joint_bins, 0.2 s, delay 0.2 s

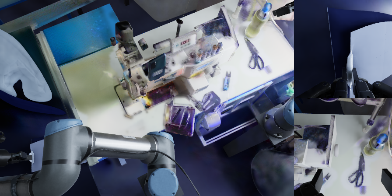R joints -72 -53 -112 -77 82 14, 371 -388 466, 49 1 -87, 2 -100 0, 87. L joints -24 -140 -63 -101 85 81, 394 832 48, -15 -55 -82, -20 -80 57, 9. Camera -11 406 1327, 31 -16 -94, -45 -89 0

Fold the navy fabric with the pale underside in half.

128 128 128 128 128 128 254 128 127 128 129 128 128 0
